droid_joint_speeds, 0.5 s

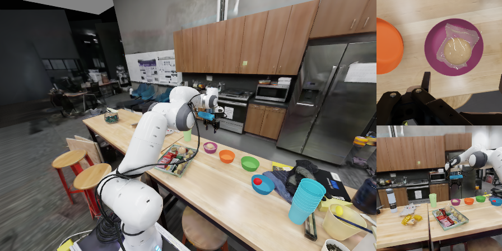R joints 1 38 0 -69 -1 106 18, 734 10 189, -4 -1 -100, 29 96 -2, 80. Camera -127 -335 701, 75 49 -44, 52 -85 -5

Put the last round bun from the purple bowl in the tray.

[-0.01, 0.04, -0.01, 0.03, 0.00, 0.05, 0.01, 0.10]
